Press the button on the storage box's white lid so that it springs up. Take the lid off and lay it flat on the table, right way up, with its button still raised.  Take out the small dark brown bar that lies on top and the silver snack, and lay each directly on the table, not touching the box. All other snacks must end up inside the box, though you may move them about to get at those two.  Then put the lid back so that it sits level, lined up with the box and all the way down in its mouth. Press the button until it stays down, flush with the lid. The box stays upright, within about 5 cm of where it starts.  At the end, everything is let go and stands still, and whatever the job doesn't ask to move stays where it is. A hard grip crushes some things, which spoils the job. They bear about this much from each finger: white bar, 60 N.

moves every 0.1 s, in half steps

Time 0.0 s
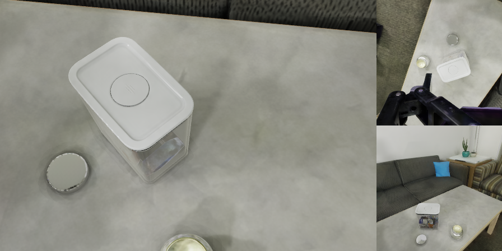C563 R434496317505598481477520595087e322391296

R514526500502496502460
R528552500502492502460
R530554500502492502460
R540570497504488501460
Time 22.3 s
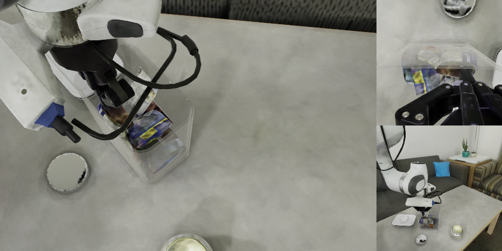C563 R473617317499600503436497577002e411460293

R509526495494500497498
R509526493494500497498
R507520493494500499498
R505520491494500499498
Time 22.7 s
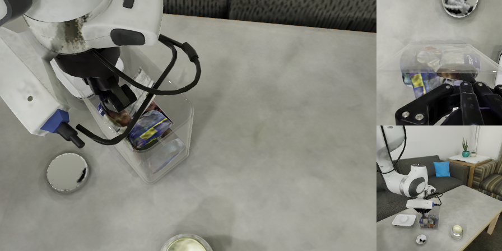C563 R474620317499600502436498577002e411463294

R507520489
R504520487494500499498
R505516489
R505512491
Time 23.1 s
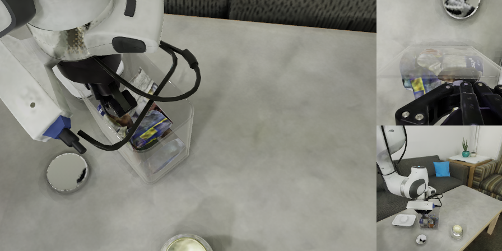C563 R474622317499600502436498577002e411465294

R505508493
R505506493
R505506493
R503504496
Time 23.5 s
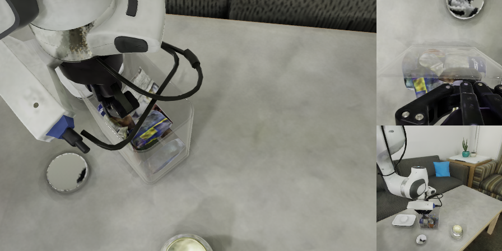C563 R474623316500600500435500576002e411465295

R502504498
hold
hold
R499502494
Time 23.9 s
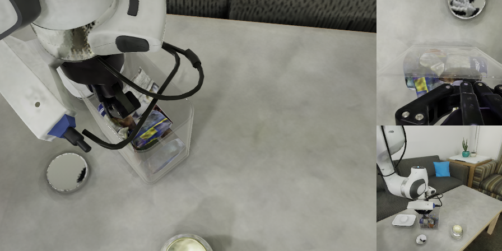C563 R475623316500600499435500576002e411465296

R499502492
R498502488
R498502486
R499502490
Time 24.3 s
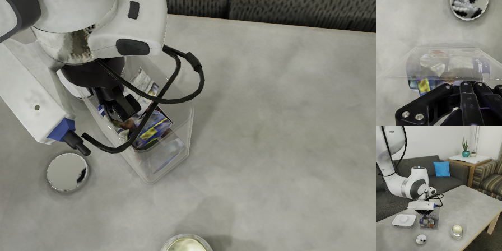C563 R475623314500600499435501576002e411465296

R497502492
R496490499
R494480501
R496478503509500505540
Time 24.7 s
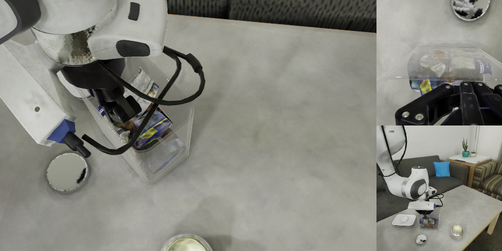C563 R475623314500600499436501576003e411465295

R498476502513500510540
R503478504520500517540
R505480505527498525540
R507484507525498521538
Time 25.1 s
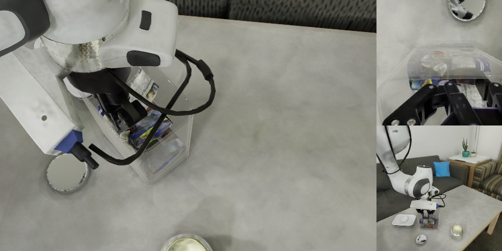C563 R476621313494600505437493577038e411466289

R511488511527498519528
R508494515524498517519
R505494520520496515509
R503492520517496510500
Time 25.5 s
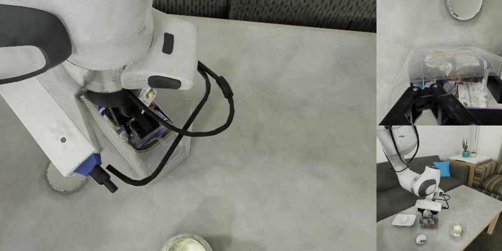C563 R477621312488599512438483577062e411469283

R501490520513496506500
R498488518511496505500
R496486517509496505500
R496484517509496505500
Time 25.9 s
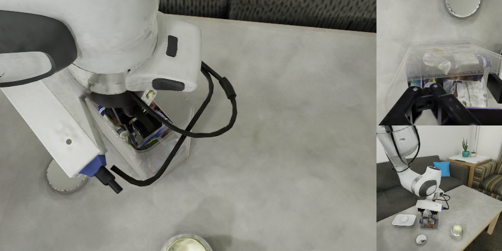C563 R477622314487598514438481576062e411471282

R497484510509496505500
R499488504506498503500
R498492500
R498498498
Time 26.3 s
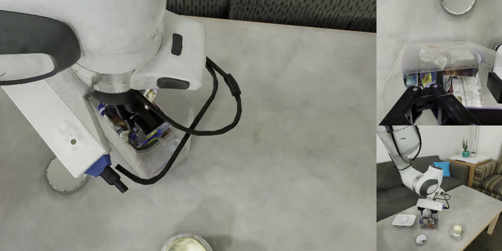C563 R478620315486597518438477575062e411471280

hold
hold
hold
hold
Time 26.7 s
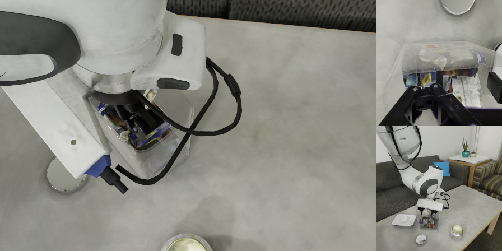C563 R478620315486597518437477575062e411471280

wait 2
R498510502496500499500
R499518506494500497500
R499520506493500495500
R502524502491502495500
R506526497491502493500
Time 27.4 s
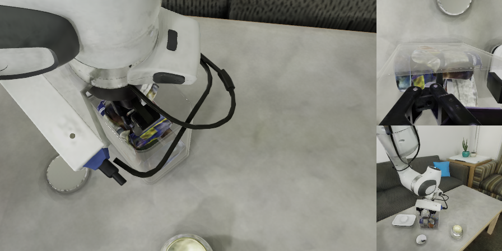C563 R476622317485597517436477574062e411471282

R509524495493504493500
R509526493493504493500
R507528491495504493500
R507524491495506493500
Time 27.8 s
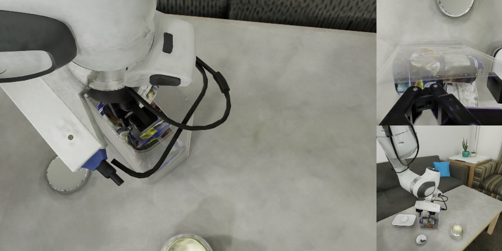C563 R475624317485598516436478574062e411472283

R509520493495504493500
R511514494495504495500
R511512494495504495500
R511512494495504495500
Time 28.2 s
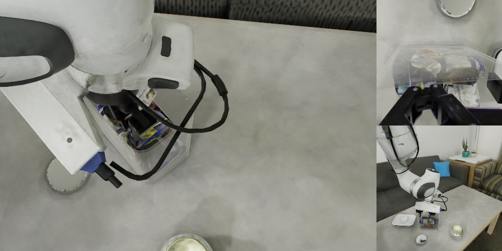C563 R475625317486598516436479574062e411473283

R511512494495504495500
R509512495495504495500
R507510495
R506506497
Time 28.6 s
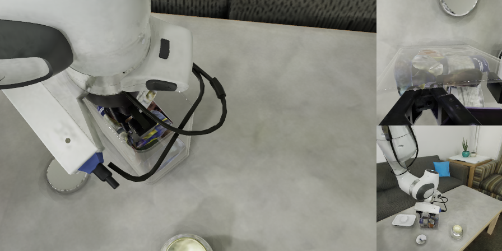C563 R475626316488598515437481575062e411474284

R506502497
R504498497
R504496497
R502496498
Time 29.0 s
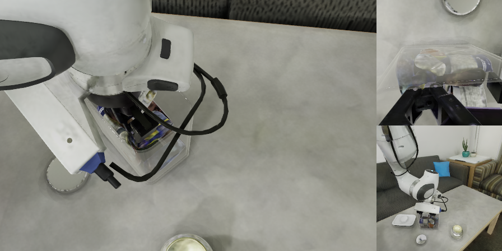C563 R476626316489598514437482576062e411474284

hold
hold
hold
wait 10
R498498500500498502460
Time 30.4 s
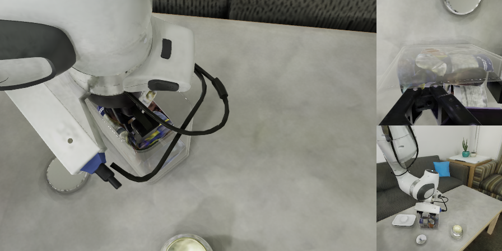C563 R476626316489598514437482576060e411474284

R498498500500498502460
R498498500500498502460
R496498501500500502460
R496498501500500502460
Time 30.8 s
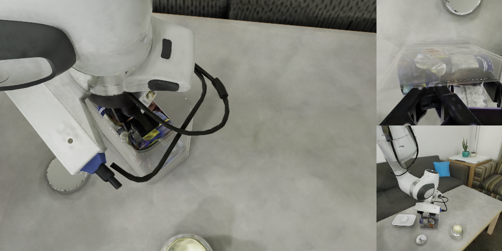C563 R477626316489598514437482576053e411474284

R496498501500500502460
hold
hold
hold
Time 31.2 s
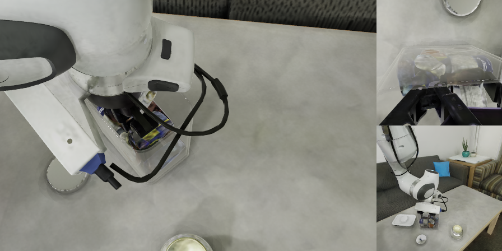C563 R476626316488598514437482576053e411474284

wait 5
R496488501
R494478497
R494460497
R494444499
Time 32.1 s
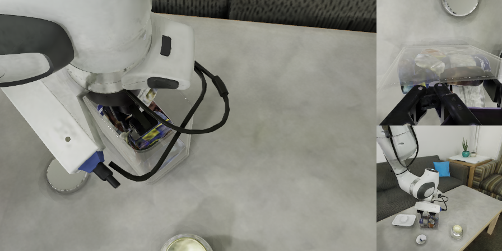C563 R476624316488598514437482576053e411471283

R498422502496500497490
R501404506491500493490
R503382506480500485490
R503366504469500476490
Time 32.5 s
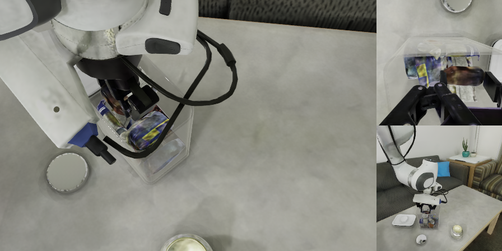C563 R478611316492599510436487576053e410460284

R488394471473500477490
R472424443480502485490
R464454414490502489490
R473480421495502493490
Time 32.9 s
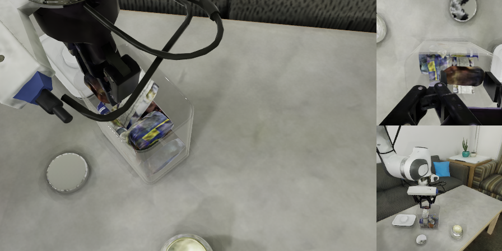C563 R475600310497600500436498577053e407446289

R473494419499502492490
R476498423499500494490
R475498419501496494490
R484496438501496494490
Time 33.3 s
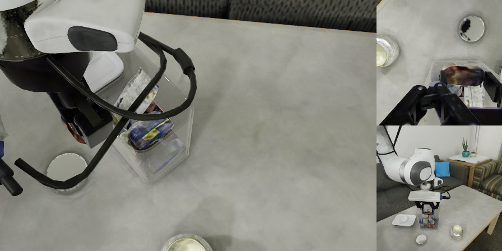C563 R470600298497600500438498578053e406443283

R485494433501496492490
R483494430501494492490
R479494420499494492490
R486494437499494492490
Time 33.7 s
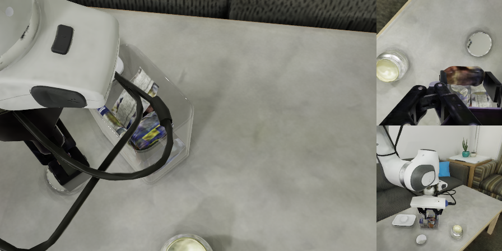C563 R466600287497600500438498578053e404442277

R491520447499496492490
R494544456501494492490
R497564460501494494490
R503588473501494494490
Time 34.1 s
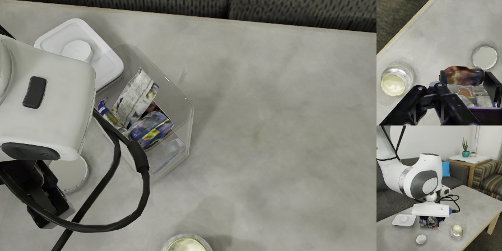C563 R462604280496600499437498578053e404444274

R512606484501496492490
R523616493501496490490
R530596498501494490490
R532598498499494490490
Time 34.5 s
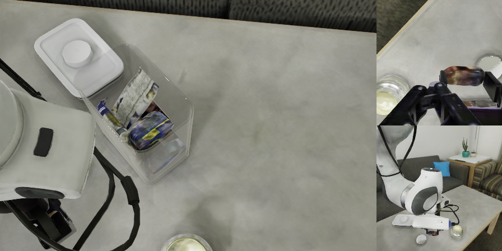C563 R460616279496600501438497578053e407454272

R534602496497494490490
R534610496497494490490
R534592496497494490490
R532590498497494490490
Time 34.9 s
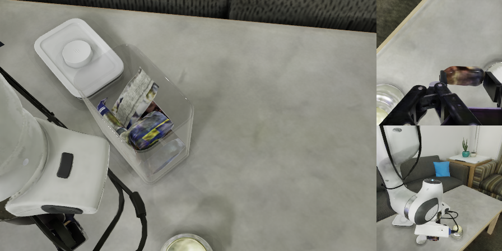C563 R460628279496600501438497578053e409464273

R532584496497494490490
R531578494497494490490
R529572494497494490490
R527558494497494490490
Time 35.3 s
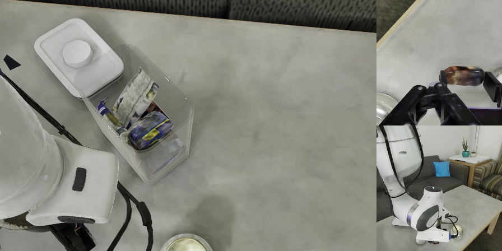C563 R461636279496600501438497578053e409473273

R526552497497494490490
R526546497497494492490
R524542497497494492490
R522536497497494492490
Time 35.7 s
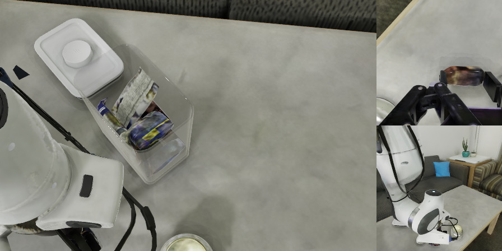C563 R462640279497600501438497578053e409477273

R520536497497494492490
R520536497497494492490
R518538498497494492490
R518534498497494492490
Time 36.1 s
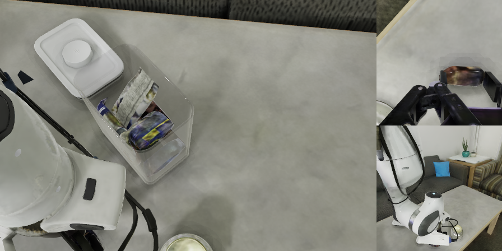C563 R462642279497600501438497578053e409480273

R518530498497494492490
R518524498497494492490
R518520498497494492490
R518518498497494492490
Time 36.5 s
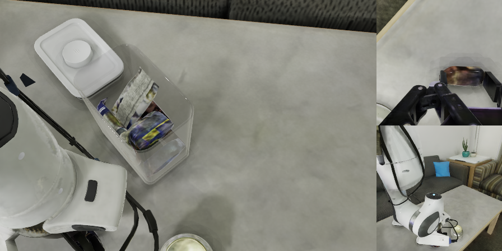C563 R462644279497600501438498578053e409481273

R516518496497494494490
R514518498499494494490
R510514499
R506508499
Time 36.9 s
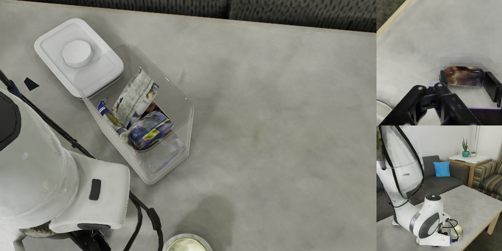C563 R464646279500600500435500576053e409483274

R502504498
hold
hold
hold
